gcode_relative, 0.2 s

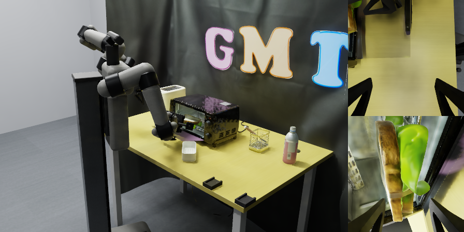R 400 146 100, 69 63 -37, -32 -20 -93, 53. L 238 269 215, 16 -47 -87, -94 -33 0, 78. Camera -350 -1635 851, 34 87 -34, 93 -37 0

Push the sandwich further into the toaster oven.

T1 G91 G1 X-12.4 Y3.6 Z12.3 A0.7 B-3.4 C1.8 S26.8
